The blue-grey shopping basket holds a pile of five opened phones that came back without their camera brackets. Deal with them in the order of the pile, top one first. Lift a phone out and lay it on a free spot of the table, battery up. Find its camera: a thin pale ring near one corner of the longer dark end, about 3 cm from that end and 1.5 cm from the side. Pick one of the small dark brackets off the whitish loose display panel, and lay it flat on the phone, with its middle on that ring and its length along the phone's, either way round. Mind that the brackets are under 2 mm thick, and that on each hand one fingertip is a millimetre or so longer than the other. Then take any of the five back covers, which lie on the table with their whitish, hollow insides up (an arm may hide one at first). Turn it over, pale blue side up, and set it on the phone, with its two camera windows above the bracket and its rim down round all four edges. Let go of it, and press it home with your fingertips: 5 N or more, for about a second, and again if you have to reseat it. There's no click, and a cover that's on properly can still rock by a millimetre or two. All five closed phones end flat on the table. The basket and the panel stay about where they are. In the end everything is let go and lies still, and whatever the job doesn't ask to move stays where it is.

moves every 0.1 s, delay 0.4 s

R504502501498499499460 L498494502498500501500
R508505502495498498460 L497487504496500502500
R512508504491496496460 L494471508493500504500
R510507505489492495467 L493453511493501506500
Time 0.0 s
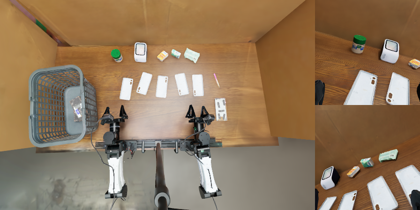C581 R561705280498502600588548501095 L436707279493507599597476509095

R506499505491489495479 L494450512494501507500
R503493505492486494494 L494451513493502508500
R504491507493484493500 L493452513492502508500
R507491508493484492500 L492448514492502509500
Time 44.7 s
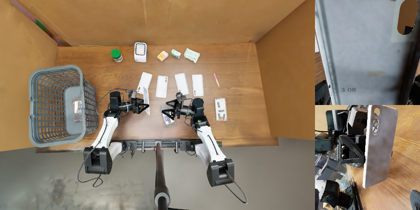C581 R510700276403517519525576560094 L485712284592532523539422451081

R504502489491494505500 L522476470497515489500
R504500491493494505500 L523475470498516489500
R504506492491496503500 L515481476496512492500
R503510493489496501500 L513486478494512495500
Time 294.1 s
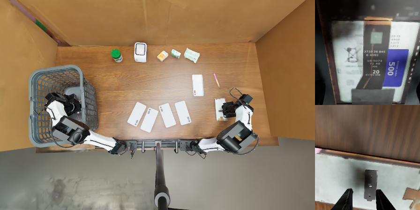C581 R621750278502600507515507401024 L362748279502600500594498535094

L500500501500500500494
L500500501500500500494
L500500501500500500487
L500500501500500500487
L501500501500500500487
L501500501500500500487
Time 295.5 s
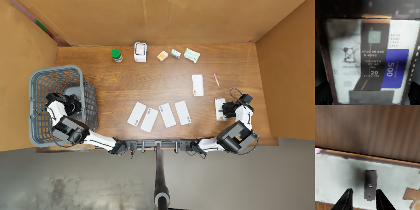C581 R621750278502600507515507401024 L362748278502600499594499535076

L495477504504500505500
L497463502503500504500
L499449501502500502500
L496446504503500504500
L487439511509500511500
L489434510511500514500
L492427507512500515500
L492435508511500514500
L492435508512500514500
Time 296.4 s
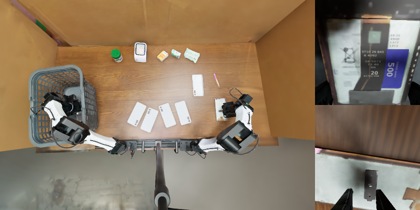C581 R621750278502600507515507401024 L364743277506600495594496535076

L494435506511500514500
L496430505512500515500
L495436506512500514500
L495434506512500515500
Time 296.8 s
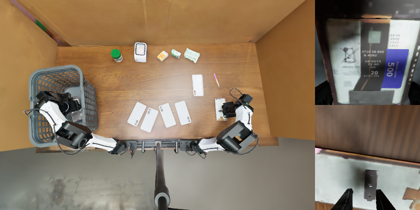C581 R621750278502600507515507401024 L362730278498600502594501535076

L497434505512500514500
L498429504513500515500
L498435504512500514500
L499433504512500514500
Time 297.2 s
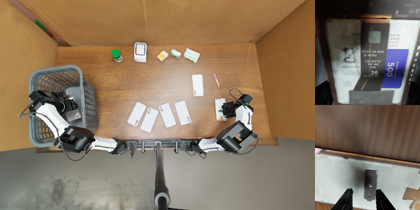C581 R621750278502600507515507401024 L362718278490599508593507535076

L500432503512501514500
L501428503514501516500
L502435503513501515500
L504432502513501514500
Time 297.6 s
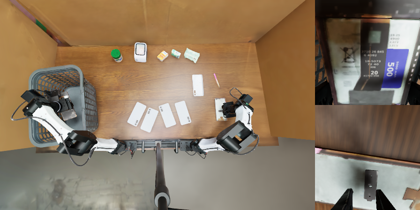C581 R621750278502600507515507401024 L361707279482597514593512536076

L506431502513501514500
L507427503514502515500
L516426505514503515500
L524427508515505514500
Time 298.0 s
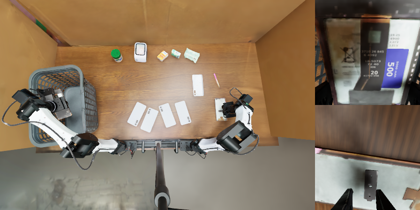C581 R621750278502600507515507401024 L360695279474595520591517537076

L524437507513505512500
L531445508513505509500
L538452510512506507500
L539456510512507506500
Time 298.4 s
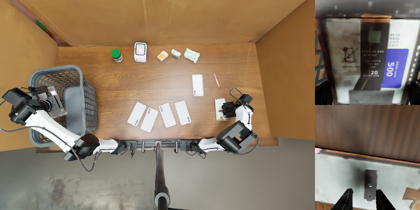C581 R621750278502600507515507401024 L361682280467591526590522537076

L542459511512507505500
L545464510512507504500
L550468511511508502500
L539474505510506501500
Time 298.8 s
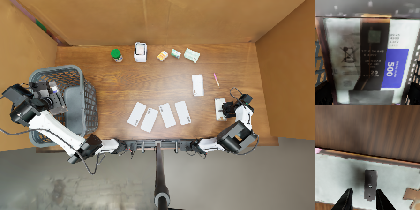C581 R621750278502600507515507401024 L369674284466588533592524531076

L538479505508505500500
L541484507507506499500
L548484510507508498500
L538482503508505499500
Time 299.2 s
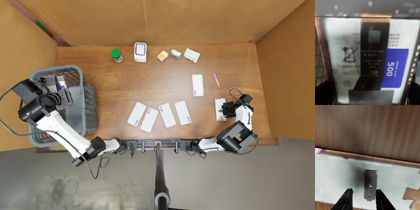C581 R621750278502600507515507401024 L381669290468586541594524524076

L537481502508505499500
L541481504508506499500
L548482508508507498500
L537483503508505499500
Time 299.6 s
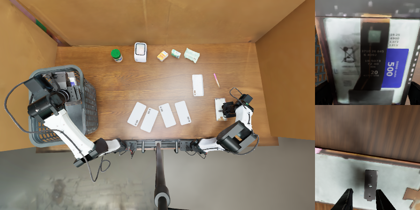C581 R621750278502600507515507401024 L393669295474586544597521516076

L535485501507504499500
L537487502507505499500
L543487506507506498500
L529486501507503499500
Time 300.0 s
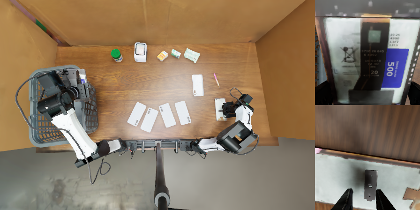C581 R621750278502600507515507401024 L405669299481586548598518507076

L527490500506502499500
L530496501504503500500
L538499502503505500500
L537503501502505499500
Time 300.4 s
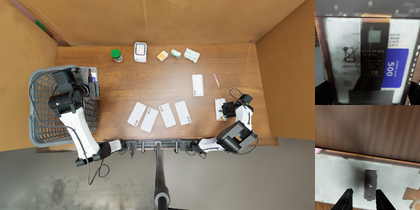C581 R621750278502600507515507401024 L417670302488587548599514499076

L532507500501503500500
L530511499501502500500
L520503498
L519505497501501501500
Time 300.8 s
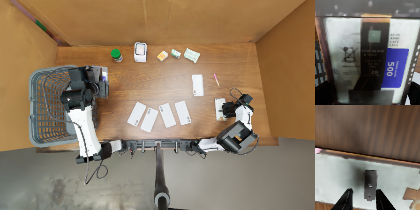C581 R621750278502600507515507401024 L428675304493588546599513491076

L520507499501501501500
L526515500499503501500
L520510500
L519513501498501500500
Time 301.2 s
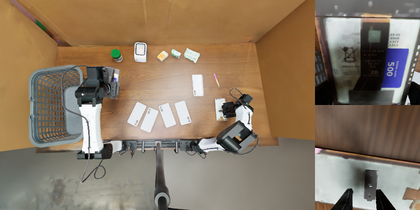C581 R621750278502600507515507401024 L438683305496591541598511485076

L521517503498501501500
L527523504496502501500
L521516502497501500500
L520515502498501500500
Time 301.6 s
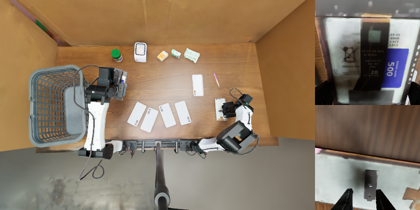C581 R621750278502600507515507401024 L446689305497593537597511480076

L522516503499502500500
L527521504497503500500
L521517502497502500500
L521517502497502500500
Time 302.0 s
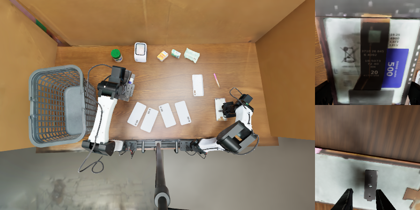C581 R621750278502600507515507401024 L454698306498596529596510475076

L523517503497502500500
L529522504496503499500
L523516503498502499500
L523514504498502498500
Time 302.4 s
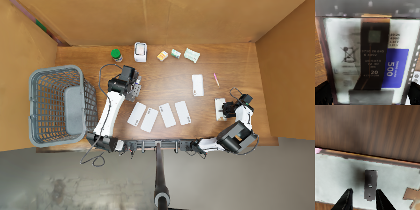C581 R621750278502600507515507401024 L462707307498597523595509470076

L526514504498502498500
L531521505496504498500
L527512506498503497500
L528508509499503496500
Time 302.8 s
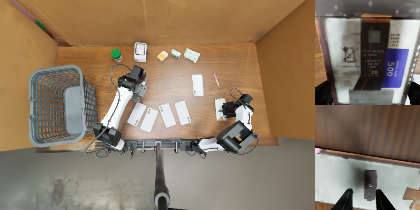C581 R621750278502600507515507401024 L470716307498599516593508465076

R500501500 L531505513501502496500
R500501500499501500500 L536511512499503496500
L530507508499503496500
R499503499499502501500 L527510508499502496500
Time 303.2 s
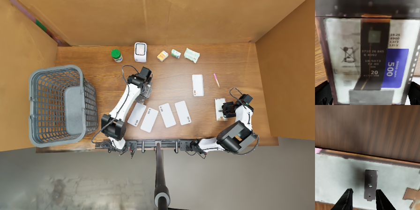C581 R621750278502600507515507401024 L476727306496600506592506460076

R498504499499503502500 L526511510500502495500
R497505499499503502500 L527513510500502496500
R497506499498503502500 L523517507501502496500
R497506498498503502500 L519515507502501495500
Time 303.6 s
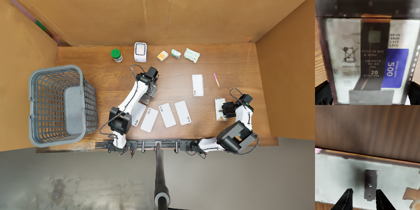C581 R621751278502600507515507401024 L484736308496600500590504456076

R497507498498503502500 L514512506502500496500
R497506498498502502500 L508512500
R498506498 L506513498
R498506498 L505510497
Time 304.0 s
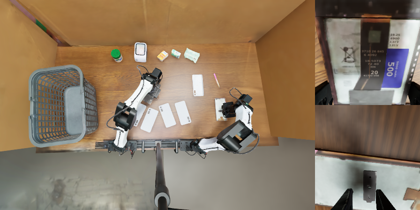C581 R620752278501600506512506401024 L490745309496600497588502453076

R498505498 L505506498
R498504498 L505502498
R497505498498500501500 L505501498
R497507497 L505502498
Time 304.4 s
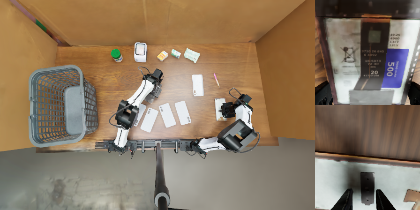C581 R620753277500600505510505401024 L491751311497600498588501453076

R497507497498501502500 L505504498
R497507497 L505505498
R497506498 L505502498
R497504498 L504500497
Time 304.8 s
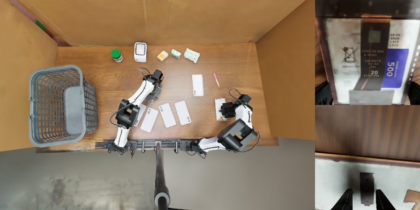C581 R620754277500600505510505401024 L491754311497600498588501453076

R498504498 L504499496
R498504498 L504499496
R497504498 L504499496
R498503498 L504499496
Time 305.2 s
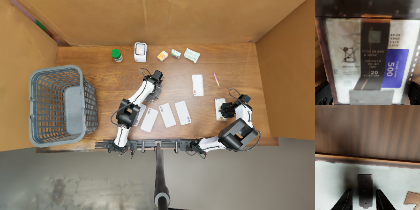C581 R619755277499600504510504401024 L492755311498600499588501453076

R498503498 L503499496
R498503498 L503499497
R498503498 L502499497
R498503498 L502499497
R498503498 L501499498
R498503498
R498503498
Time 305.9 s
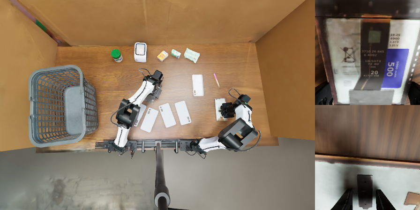C581 R619755277499600504509504401024 L492755311499600498589500454076

R498503498
R498503498
R498503498499500501495 L499499500500500500520
R498503498499500501495 L500499500500500500520
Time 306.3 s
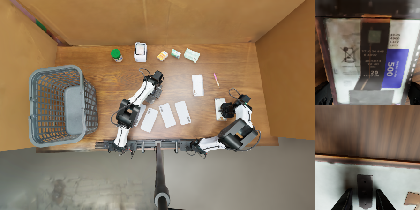C581 R619755277499600504509504400024 L493755310499600498589500454076

R498503498499499501492 L499498501501500500512
R498503498499499501492 L497498503
R498503497499499501492 L497498503
R498503496498500501494 L497498503
R498503497498500501495 L498498503
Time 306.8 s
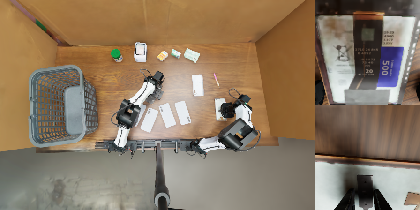C581 R619755277499600504509504400018 L493756309499600498588500453095

R498502497498500501495 L499498502
R499502496498500501506 L500492505
R499502498 L501487507
R499502498 L503483510
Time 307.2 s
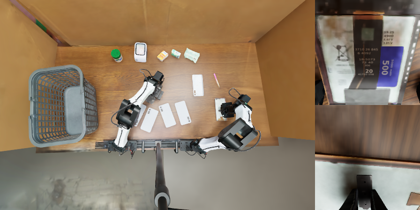C581 R619755277498600505509505401013 L493756309499600498588500453095

R499502498 L505483514503500498500
R500502498 L505484515504500498500
R499502498 L504486512
R499502498 L505485513
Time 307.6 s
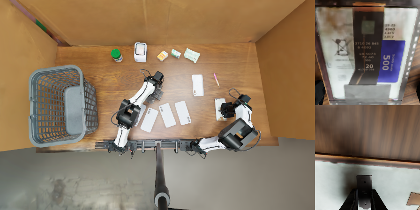C581 R619755277498600505509505401013 L493755308498600496588500453095

R500502498 L505484514
R500502498 L505485514
R499502498 L504487512
R499502498 L504491511
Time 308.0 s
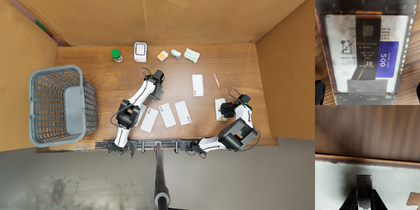C581 R619755277498600505509505401013 L493752309498600497588500453095

R499502498 L503494509
R499502498 L503496509
R499502498 L502497508
R499502498 L502497508
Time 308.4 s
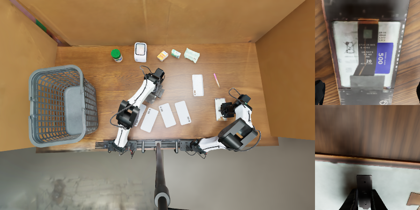C581 R619755277498600505509505401013 L494748311499600498588500453095

R499502498 L502497508
R499502498 L501499506
R499502498 L500502503
R499502498 L499504501
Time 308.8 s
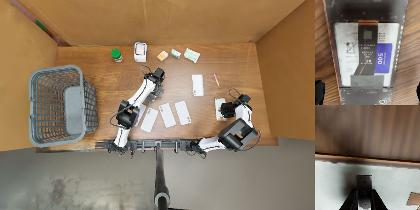C581 R619755277498600505509505401013 L495748311499600498588500453095

R500502498 L499504500
R499502498 L500503500
R499502498
R499502498
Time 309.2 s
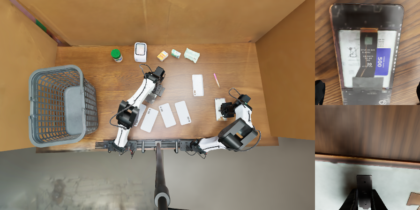C581 R619755277498600505509505401013 L495746313500600500589500454095

R499502498
R499502498
R502492500501500498500 L495496496501501499500
R504483503504500496500 L489492493502502499500
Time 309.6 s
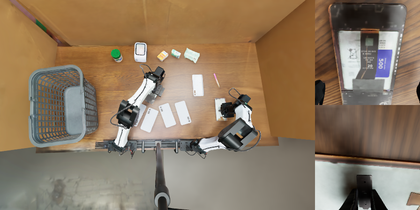C581 R619755277498600505509505401013 L495747313500600499589500454095

R506476505506500494500 L479484485503504497500
R508470508507500492500 L473470482506506495500
R511464511509500491500 L472461482508508493500
R507460512509499491500 L473460481509509493500
R500459511507497493500 L473466478508510493500
R494459511506497494500 L473470476507510494500
R497465512506497494500 L481477481506508495500
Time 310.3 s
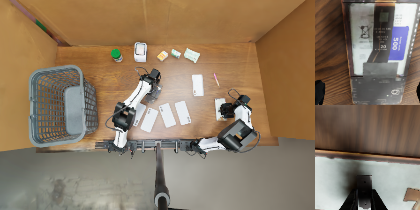C581 R619754277499600505509506401013 L488745309501600500588499452095

R489469515506495493500 L482477482506509494500
R478474516506493494500 L479477479506509494500
R467477515505492495500 L474474476507510493500
R477479511505495495500 L482477481507508494500
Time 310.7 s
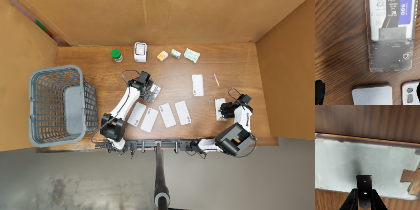C581 R616748277500600507512507401013 L478735304507599508584499446095

R477479510505495495500 L483478481506509494500
R473480511505494495500 L481479477505510494500
R466480513505493496500 L475477473506510494500
R476480511506496496500 L483480478506509495500
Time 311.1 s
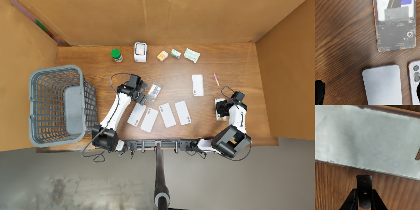C581 R606746279500600507521507402013 L469728299512598513581498441095

R476481511506496496500 L484481478506510494500
R472481511506495496500 L482482476505511494500
R464481513505493497500 L477479472506511494500
R475481511506496497500 L486482479506510494500
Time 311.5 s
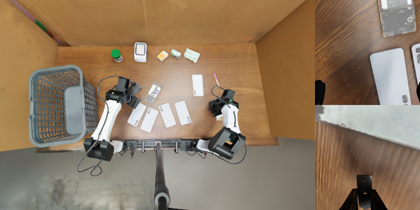C581 R595745281500600506530506405013 L461720294517597518578498437095

R475482512506496497500 L487483479506511494500
R471482512506495497500 L485483477506512494500
R463482513506493498500 L480477475508512493500
R474482512506496498500 L488479482509511494500
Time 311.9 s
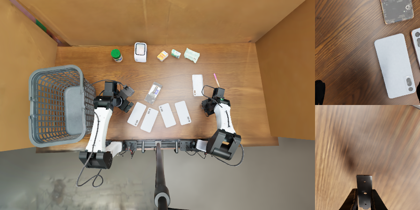C581 R584745282499600504538504408013 L452713289522595522574498433095

R474482512506496498500 L499485493508510496500
R469481514507495498500 L506489499507508497500
R461481517507493499500 L507491500506505497500
R473481517507496499500 L505492500505503498500
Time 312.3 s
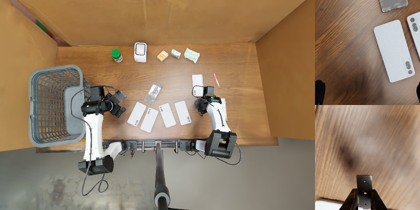C581 R572745283499600503546503412013 L443708281528594522571496429095

R472481520507497499500 L505492499504502498500
R467481522507496500500 L504493499504502498500
R458481523507493500500 L504493499504502498500
R469481522508496501500 L503496500
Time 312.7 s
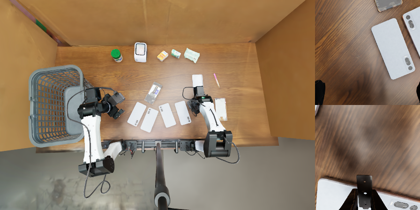C581 R561745283499600501554502416013 L443707281531592523566497425095

R468481522508496501500 L502499500
R464480522507495501500
R455480523507493502500
R466481521507496502500
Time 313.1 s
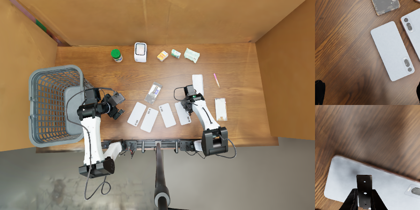C581 R550745284500600500561500421013 L444705280533591525565498424095

R466481520507496502500
R461481520506495502500
R452481522507492503500
R463481520507495503500
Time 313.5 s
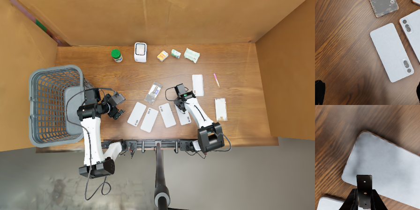C581 R540745286500600500567500426013 L444705280533591526564498423095

R463480519506495503500
R459480519506494504500
R449480520506492504500
R461480517506494504500
